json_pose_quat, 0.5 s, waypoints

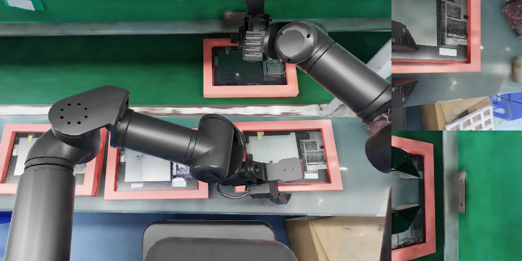R 670 -113 133, 58 0 -82, 0 -100 0, 45. L 246 -213 41, 3 -57 -82, -100 -4 -1, 44. Camera 149 1 852, 30 5 -95, 2 -100 -4
{"right": {"position": [0.670, -0.113, 0.133], "rotation": [0.000, -0.953, -0.001, -0.303], "gripper": 0.045}, "left": {"position": [0.246, -0.213, 0.041], "rotation": [0.205, 0.686, -0.663, 0.219], "gripper": 0.044}}

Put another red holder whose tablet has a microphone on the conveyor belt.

{"right": {"position": [0.669, -0.113, 0.133]}, "left": {"position": [0.243, -0.213, 0.033], "rotation": [0.210, 0.688, -0.661, 0.215], "gripper": 0.035}}
